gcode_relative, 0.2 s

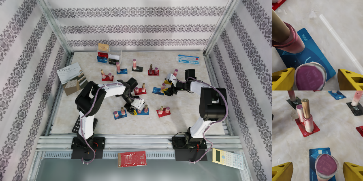R 349 -175 90, 28 83 -49, 95 -33 -2, 60. L 208 1 24, -37 -50 -78, -82 57 2, 51. Camera -174 0 957, 50 1 -87, 0 -100 -2

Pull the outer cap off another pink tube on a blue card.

T1 G91 G1 X-3.0 Y3.1 Z-0.8 A0.1 B0.4 C0.4 S58.9
T2 G91 G1 X-0.5 Y3.9 Z25.6 A0.0 B1.6 C0.4 S52.0
